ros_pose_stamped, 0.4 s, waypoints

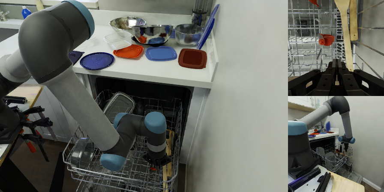R 646 -109 -255, 6 -4 -100, 96 -26 7, 1. Camera 564 -537 521, 4 76 -65, 100 -6 -1
pose: {position: {x: 0.6465, y: -0.1092, z: -0.2553}, orientation: {x: 0.794, y: 0.607, z: 0.010, w: 0.033}}
gripper: {position: 0.0014}

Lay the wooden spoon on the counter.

pose: {position: {x: 0.6567, y: -0.1131, z: -0.3262}, orientation: {x: 0.789, y: 0.613, z: 0.004, w: 0.041}}
gripper: {position: 0.0003}
